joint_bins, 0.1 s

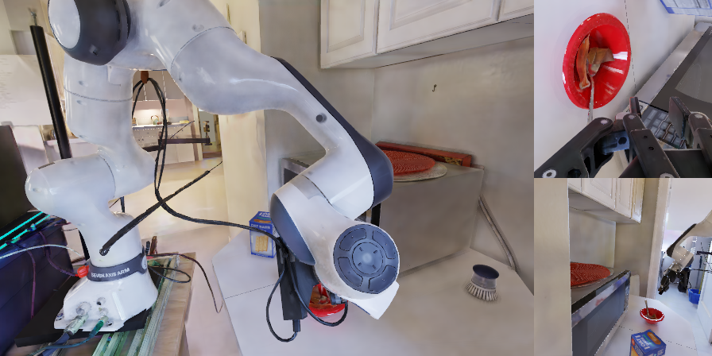R joints -41 21 5 -123 50 109 -60, 484 -126 176, 18 78 -60, 1 60 80, 33. Camera 287 -615 537, 14 95 -27, 99 -15 -4

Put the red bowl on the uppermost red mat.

126 133 127 131 128 126 128 95
